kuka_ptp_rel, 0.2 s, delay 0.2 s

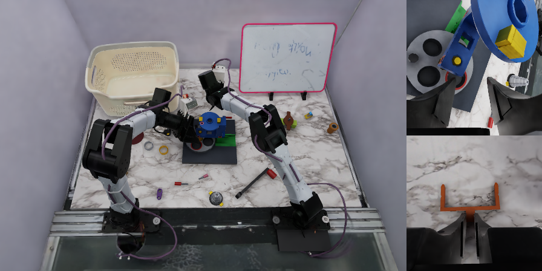R joints 34 151 126 -17 33 26, 579 -20 21, 80 -13 -58, -14 -99 2, 14. L joints -18 103 62 -21 56 15, 303 75 94, 1 -86 -51, -74 -35 58, 52. Camera -168 55 940, 49 -1 -87, -1 -100 1

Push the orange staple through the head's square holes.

R: PTP_REL {A1 -0.01, A2 -0.15, A3 -0.16, A4 0.31, A5 -0.16, A6 -0.02}
R: GRIP(0.0)
L: GRIP(52.2)
